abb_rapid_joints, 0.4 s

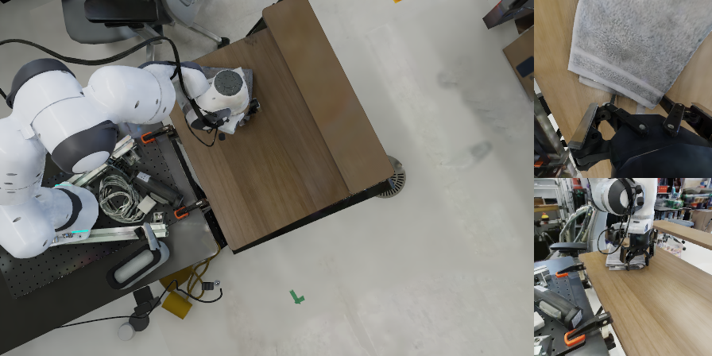R joints 15 39 -6 -119 5 158 96, 569 92 4, 1 0 -100, 100 -1 1, 90. Camera 511 -268 1326, 5 11 -99, 92 -39 0
MoveAbsJ [15.3,38.5,-5.8,-119.0,5.3,157.6,95.9], vmax, fine, tool0;
g_MoveTo 90.4;

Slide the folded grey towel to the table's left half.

MoveAbsJ [15.5,37.7,-6.0,-119.8,5.5,157.1,95.7], vmax, fine, tool0;
